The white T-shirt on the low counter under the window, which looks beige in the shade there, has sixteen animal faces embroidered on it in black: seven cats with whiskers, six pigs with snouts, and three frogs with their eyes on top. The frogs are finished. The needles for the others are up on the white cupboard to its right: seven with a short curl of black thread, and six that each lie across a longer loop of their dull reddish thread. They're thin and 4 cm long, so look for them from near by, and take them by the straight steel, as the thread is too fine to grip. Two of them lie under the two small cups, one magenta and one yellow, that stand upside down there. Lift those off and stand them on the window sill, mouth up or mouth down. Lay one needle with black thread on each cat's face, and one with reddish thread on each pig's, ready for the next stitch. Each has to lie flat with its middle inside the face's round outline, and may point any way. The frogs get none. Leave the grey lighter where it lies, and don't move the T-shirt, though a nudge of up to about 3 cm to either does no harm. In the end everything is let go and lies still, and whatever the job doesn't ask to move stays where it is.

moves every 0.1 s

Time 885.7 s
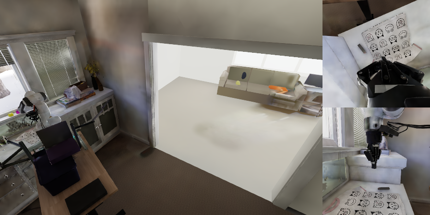C532 R060827677502600501422503437002e148703623

R422550461499501502498
R422550462
R421550463
R420551463
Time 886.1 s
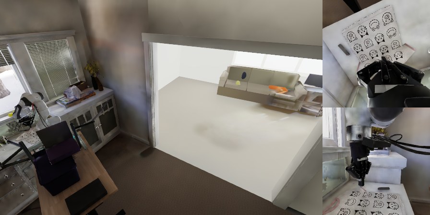C532 R041840663503600501422503437002e132708630

R420552463
R429555469498501502498
R438557474498501502498
R455553485498501502498
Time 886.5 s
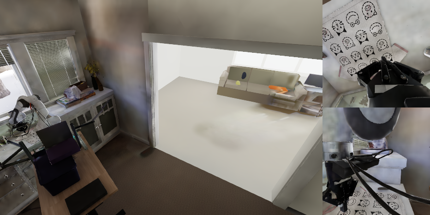C532 R025855651503600501423503437002e116717636

R468547494499502502498
R478535501500502503498
R484526504500501503498
R487516504
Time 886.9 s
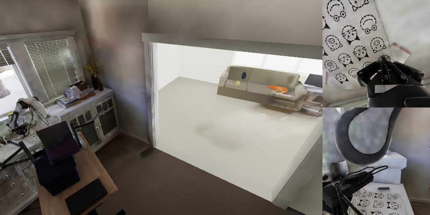C532 R021866650503600500422502437002e108724639

R489510503
R490506502
R490503502
R491502502
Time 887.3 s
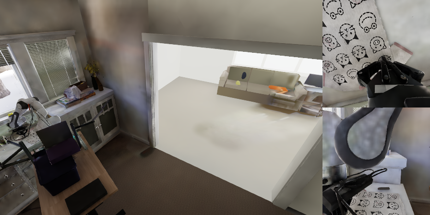C532 R020868650503600500422502437002e107726639

R491501502
R492501502
R492501501
R493502501
R495502501
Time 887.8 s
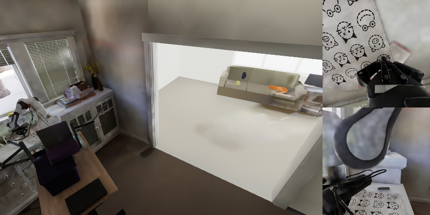C532 R018868650501600500422501438002e107726640

R497501500
hold
hold
hold
hold
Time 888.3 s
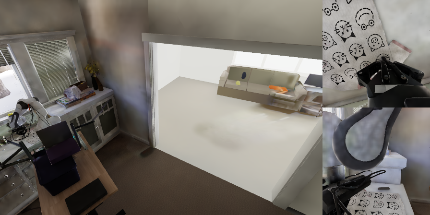C532 R018868650500600500422500438002e106727640

R501499500500500500518
R501499500500500500518
R501489501500501500515
R502479501500501500506
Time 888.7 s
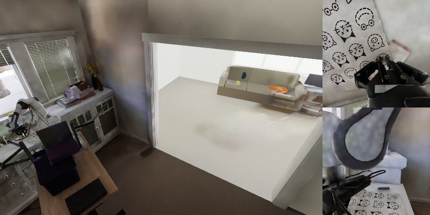C532 R017868650500600500422500438020e107726640

R510460508500502500500
R519444513
R540433526499504498500
R558429534498505498500
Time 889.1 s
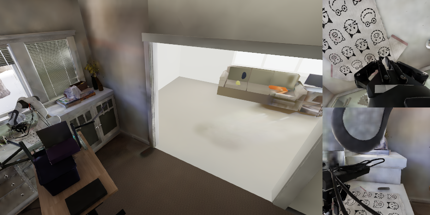C532 R018856657499600502420500441020e113721638

R572430540498505498500
R579433541497505498500
R581435540497505498500
R580437538497506498500
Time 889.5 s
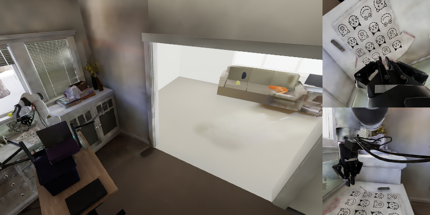C532 R033840672499600502416500446020e127711635

R579438537497506498500
R577439536497506499500
R575439536497506499500
R574440536497506500500
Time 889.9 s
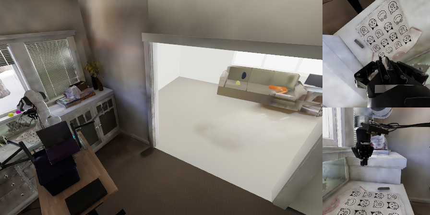C532 R054820691501600503411502454020e144704628

R572442535497507500500
R571443535496507501500
R571450537496506501500
R570456540496506501500
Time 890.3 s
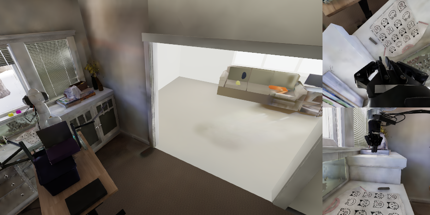C532 R074804707501600504407502463020e154702623

R571468544496506501500
R572478547496505501500
R573489550496505500500
R573496552496504500500
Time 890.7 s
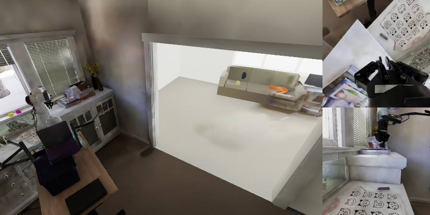C532 R096797724500600503404501471020e157702623

R571501553496503499500
R569503554496502499500
R559504548496501499500
R551503542496501499500
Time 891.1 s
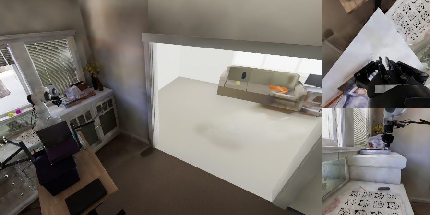C532 R116798741500600503403501477020e157703629

R535502530496499499500
R524500521496499500500
R513499512496498500500
R508499506496498501500
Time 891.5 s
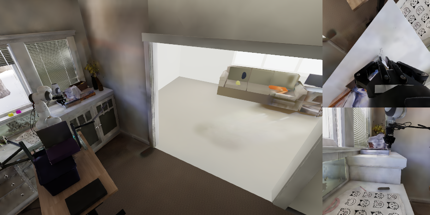C532 R125799749502600503402502479020e156704635

R504498501496497501500
R502498498496497502500
R501498496496497502500
R500498496496497502500
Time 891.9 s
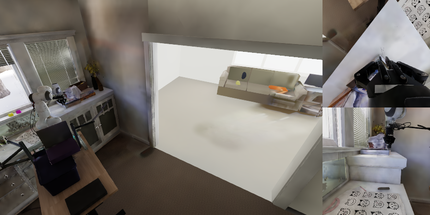C532 R125799750502600503402503478020e155704636

R500499495496498502500
R500499495496498502500
R499499496497498502500
R498499498
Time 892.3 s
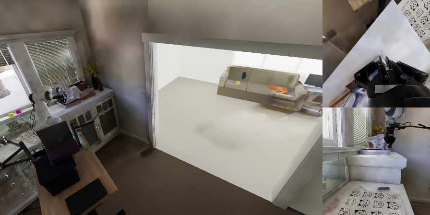C532 R126798749501600500403501477020e155704636

R497499499
R497500499
R498500499
hold
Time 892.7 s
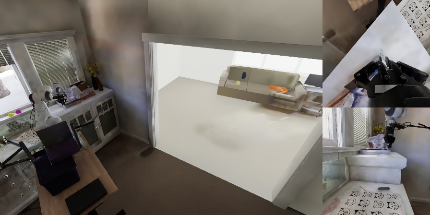C532 R125798749500600500403500476020e155704637

hold
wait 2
R501507494
R502514488500499500500
R502521487
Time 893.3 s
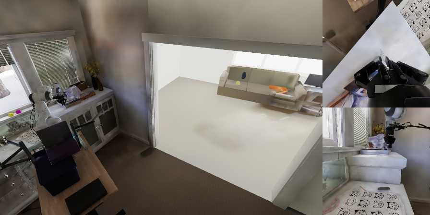C532 R125800748501600498403500476020e155704637

R502525489
R501526494
R500526497503498501500
R500520499503499501500
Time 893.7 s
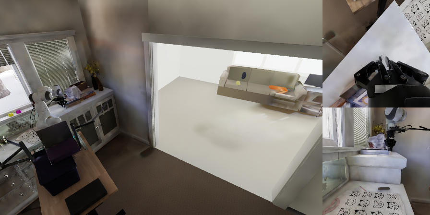C532 R126806746501600497403500475020e155704637

R500515500503499501500
R499517501503499501500
R499521502503499501500
R499523501503499501500
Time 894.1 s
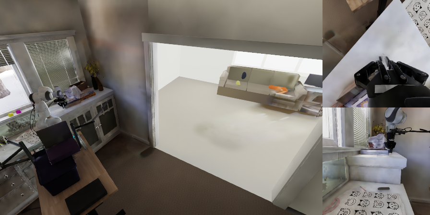C532 R126811746501600497403501475020e154705638

R499523501
R499519501
R499515501
R499512501
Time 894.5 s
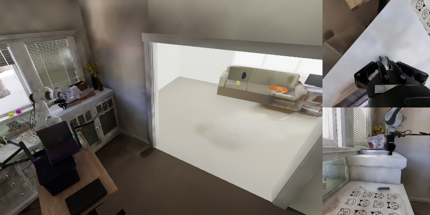C532 R126816746501600497403501474020e154705640

R499510501503500501500
R500509501
R499508501
R499508501
R499509501
R500509501503500501492
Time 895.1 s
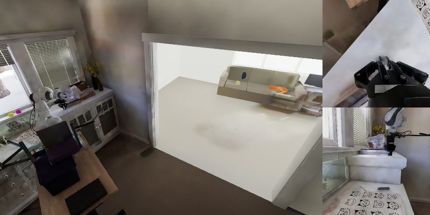C532 R126817746501600498403501475019e153705640

R500510501503500501492
R500509500502500501487
R501509500502499500493
R501508500502499500491
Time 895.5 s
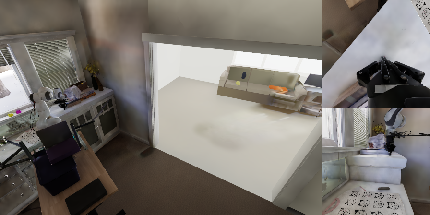C532 R125817746501600498403500475004e153705640

R502507500
R502507500
R502507500
R502499500
R502491500
R502480499
R502469499
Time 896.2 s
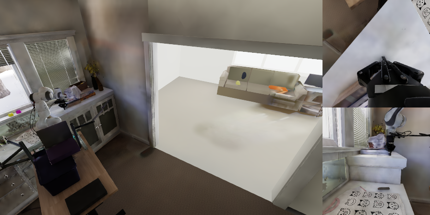C532 R125816746500600499403500474001e154705639

R502462499
R502458497
R503464496
R503471496
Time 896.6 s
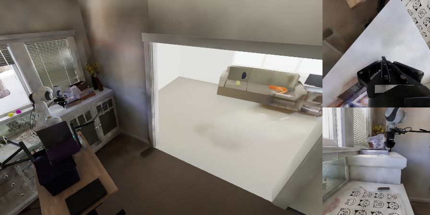C532 R125808747499600500403499474001e155704637

R504480496
R504486496
R504489496
R504490496
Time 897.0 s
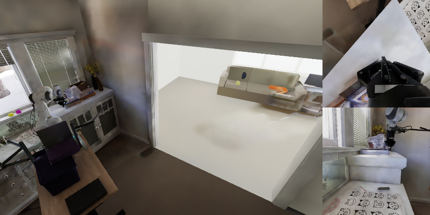C532 R125806747499600500403499474001e155704636

R503491497
R502493498
R501496498
hold
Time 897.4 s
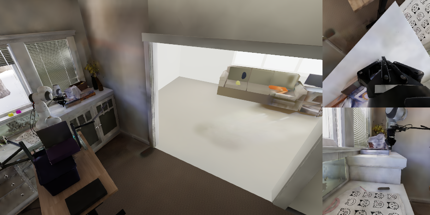C532 R126803746501600500404501473001e156704635

hold
R499502500
R499502500
R499502500
R499502500
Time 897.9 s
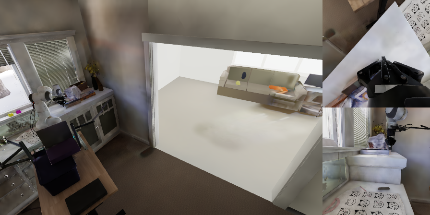C532 R126803746501600500404501474001e156704635

R499502500
R499502500
R500502500
R500502500
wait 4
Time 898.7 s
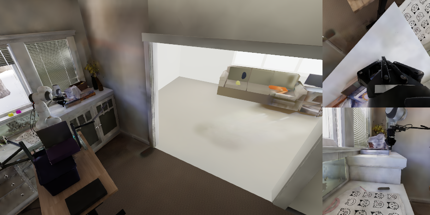C532 R126803745501600499403501474001e156704634

R494500495
R487500487
R473500472
R461499459
R449497443
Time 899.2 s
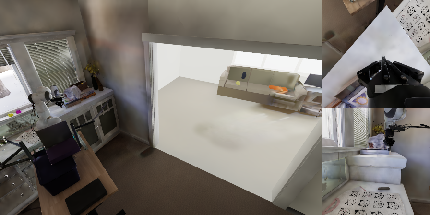C532 R118805739502600498403501474001e156703632

R442495433
R440495427
R440496426503500501499
R441503427503501502499
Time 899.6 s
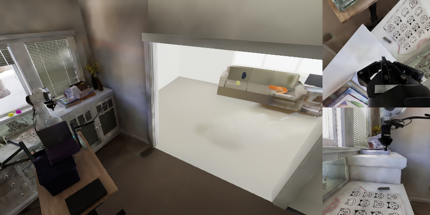C532 R099805718503600498404502473001e157702623

R442509429503501502500
R443521432502501503499
R443530434502501503499
R444540437501501503500
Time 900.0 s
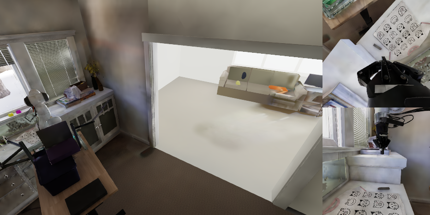C532 R082810697504600500404503473001e158701617

R446546439500502503500
R445550441499502503499
R444552443499502503500
R443553444499502503500
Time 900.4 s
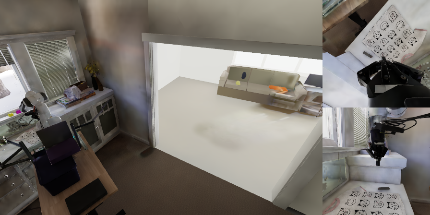C532 R067824678503600501404503473001e152702619

R441553443498502503500
R441554444498502503499
R441554445
R440554447
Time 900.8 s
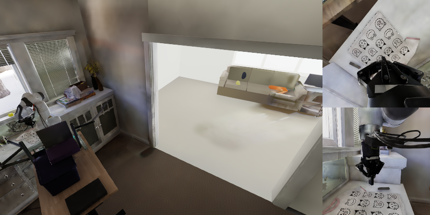C532 R052840659502600501404502473001e140705625

R438553448
R443555456
R450558464
R463554478
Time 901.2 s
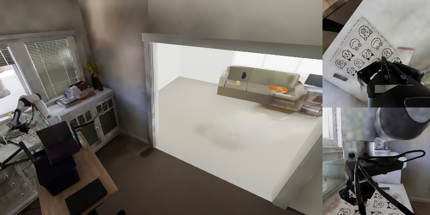C532 R039855644501600501404501473001e125711632

R474549489
R482537500
R487527505
R490517506
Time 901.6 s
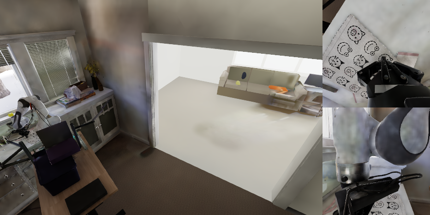C532 R035866641502600499404502474001e116717636

R491511505
R492506503
R493503503
R493501503
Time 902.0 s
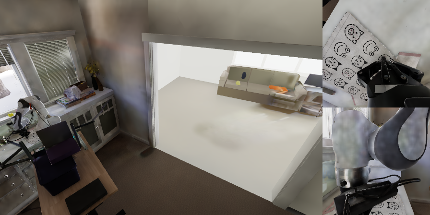C532 R035868641502600499403502474001e114719637

R494500504
R494500504
R494500504
R495501503
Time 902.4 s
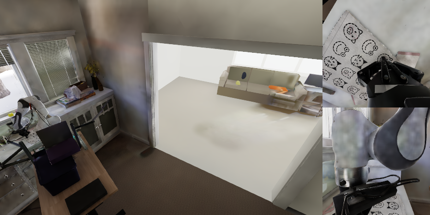C532 R034868642501600499403501474001e114719637

R497501502
R498501500
hold
hold
